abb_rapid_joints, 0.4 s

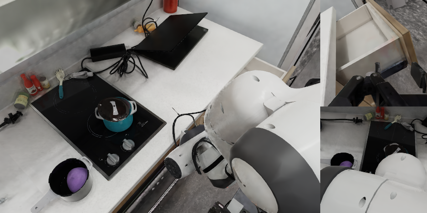R joints -2 19 -18 -145 -95 123 10, 347 -342 -13, -9 -91 -40, -87 26 -41, 51. Camera 232 193 767, 39 -46 -80, -76 -65 0
MoveAbsJ [-2.3,19.0,-18.3,-145.4,-95.5,122.5,9.7], vmax, fine, tool0;
g_MoveTo 50.6;

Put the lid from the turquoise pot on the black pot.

MoveAbsJ [-1.8,13.2,-14.0,-138.5,-71.8,125.0,5.3], vmax, fine, tool0;
g_MoveTo 50.3;
